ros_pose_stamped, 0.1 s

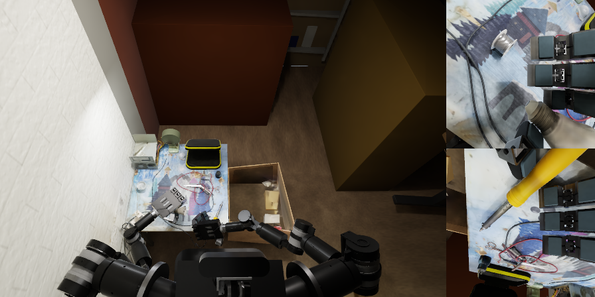R 361 60 12, 73 -27 -63, -41 -91 -9, 33, tips -106 -66 131, -100 -101 131, -78 -122 131, -56 -141 123. L 416 259 80, 2 12 -99, 99 -13 0, 10, tips -116 71 126, -102 104 122, -63 101 116, -42 121 110. Camera -116 42 1588, 53 -3 -84, -1 -100 3
right_pose: {position: {x: 0.3612, y: 0.0595, z: 0.0124}, orientation: {x: 0.877, y: -0.211, z: 0.428, w: 0.053}}
right_gripper: {position: 0.0329}
right_thumb: {thumb_x: -0.1064, thumb_y: -0.0659, thumb_z: 0.1305}
right_index: {index_x: -0.0998, index_y: -0.1009, index_z: 0.1309}
right_middle: {middle_x: -0.0783, middle_y: -0.1224, middle_z: 0.1310}
right_ring: {ring_x: -0.0555, ring_y: -0.1409, ring_z: 0.1229}
left_pose: {position: {x: 0.4164, y: 0.2587, z: 0.0804}, orientation: {x: -0.750, y: -0.659, z: -0.046, w: 0.037}}
left_gripper: {position: 0.0102}
left_thumb: {thumb_x: -0.1157, thumb_y: 0.0706, thumb_z: 0.1263}
left_index: {index_x: -0.1023, index_y: 0.1037, index_z: 0.1223}
left_middle: {middle_x: -0.0626, middle_y: 0.1010, middle_z: 0.1158}
left_ring: {ring_x: -0.0416, ring_y: 0.1207, ring_z: 0.1098}

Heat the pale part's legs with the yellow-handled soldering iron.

right_pose: {position: {x: 0.3617, y: 0.0587, z: 0.0120}, orientation: {x: 0.877, y: -0.211, z: 0.429, w: 0.053}}
right_gripper: {position: 0.0325}
right_thumb: {thumb_x: -0.1089, thumb_y: -0.0667, thumb_z: 0.1297}
right_index: {index_x: -0.1001, index_y: -0.1011, index_z: 0.1304}
right_middle: {middle_x: -0.0778, middle_y: -0.1216, middle_z: 0.1308}
right_ring: {ring_x: -0.0555, ring_y: -0.1408, ring_z: 0.1229}
left_pose: {position: {x: 0.4165, y: 0.2588, z: 0.0805}, orientation: {x: -0.750, y: -0.659, z: -0.047, w: 0.037}}
left_gripper: {position: 0.0090}
left_thumb: {thumb_x: -0.1150, thumb_y: 0.0697, thumb_z: 0.1272}
